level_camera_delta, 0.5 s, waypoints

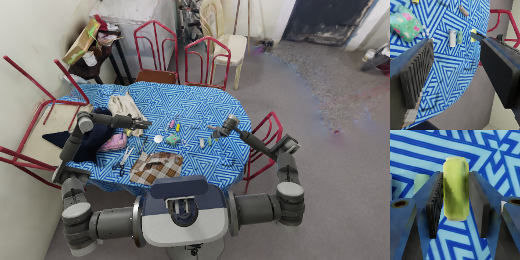R 118 1255 642, -5 92 39, 99 1 11, 23. L -292 1033 602, 74 63 22, 63 -77 7, 42. Camera 1322, -2 88 48, 100 2 0

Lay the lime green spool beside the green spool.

R513511493500501500496 L502501500500500500502
